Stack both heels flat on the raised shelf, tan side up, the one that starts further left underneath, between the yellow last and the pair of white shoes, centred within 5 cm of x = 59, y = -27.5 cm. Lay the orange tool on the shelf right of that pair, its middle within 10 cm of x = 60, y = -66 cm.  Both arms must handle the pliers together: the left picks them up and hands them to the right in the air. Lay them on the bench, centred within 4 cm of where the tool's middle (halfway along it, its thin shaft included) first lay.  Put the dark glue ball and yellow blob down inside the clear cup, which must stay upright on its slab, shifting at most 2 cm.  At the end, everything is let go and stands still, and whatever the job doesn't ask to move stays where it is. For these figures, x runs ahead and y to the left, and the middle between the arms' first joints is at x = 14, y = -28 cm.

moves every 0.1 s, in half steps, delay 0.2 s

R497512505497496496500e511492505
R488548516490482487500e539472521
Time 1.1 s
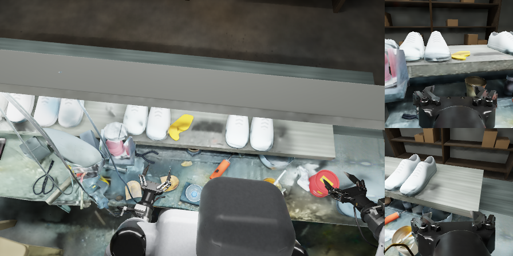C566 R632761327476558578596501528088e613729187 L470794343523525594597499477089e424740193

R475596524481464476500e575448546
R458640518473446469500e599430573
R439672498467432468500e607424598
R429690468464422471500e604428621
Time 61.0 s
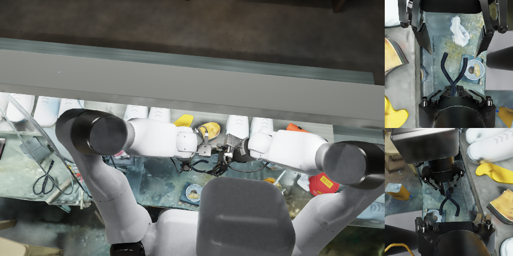C566 R516775338446584503517508598076e589636298 L500788339508600502493502400013e445640316

hold
R495506497
R492510497500502498500
R489512495e522516515
R492512497500502500500e534522513
R492510497500504502500
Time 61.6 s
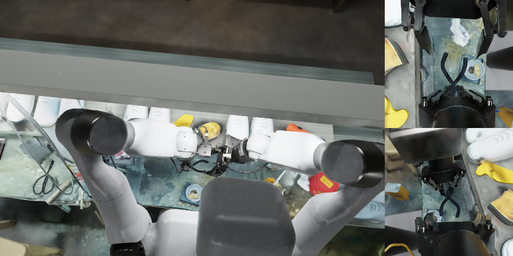C566 R515776338447585503518507598076e589636299 L500788339508600502493502400013e445640316

R493510495
R493508495
R494510497500502498500e522516511
R494510499e526520512
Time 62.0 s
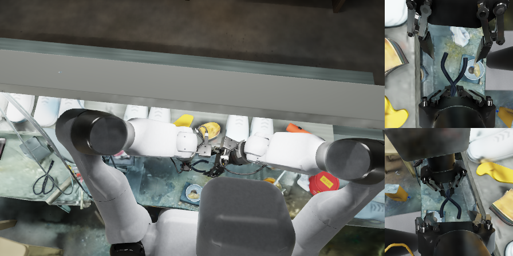C566 R514778338447584504519507598076e593639302 L500788339508600502493502400013e445640316

R494508497
R496508499
R494508501
R494508501e512514510
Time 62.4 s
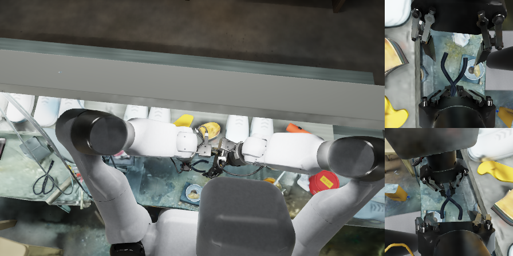C566 R513780338447585505520507598076e596642304 L500788339508600502493502400013e445640316

R494508503e516516512
R494508503
R496504503
R498502502502502500464
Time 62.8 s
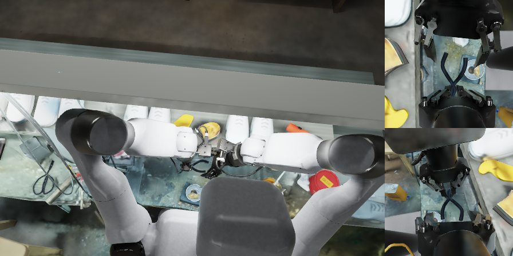C566 R512781337447585505520507598076e597644306 L500788339508600502493502400013e445640316

R498500502502502500464
R497500496500500500474
R498500498500498500485
R500500498500500500485
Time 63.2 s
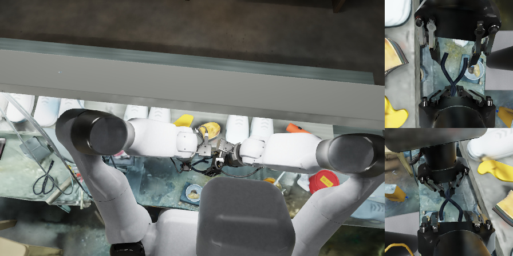C566 R511782338448585506521506598056e597644306 L500788339508600502493502400013e445640316

R500500498500500500485
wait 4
L500500500500502500519
L500500500500502500519
L500500500500500500516
R499498504
R499498504
